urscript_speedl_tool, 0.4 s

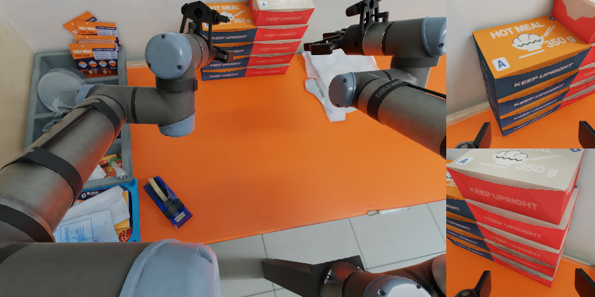R 325 524 580, -49 65 59, 80 7 59, 86. L 12 527 524, 26 65 71, 95 -7 -29, 88. Camera 770, 8 92 38, 100 -9 0

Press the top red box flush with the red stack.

speedl(in_tool([-0.004, -0.017, -0.061, 0.01, 0.06, -0.10]), a=5) # right
rq_move(3) # right
speedl(in_tool([-0.003, 0.016, -0.060, -0.01, 0.06, 0.10]), a=5) # left
rq_move(0) # left
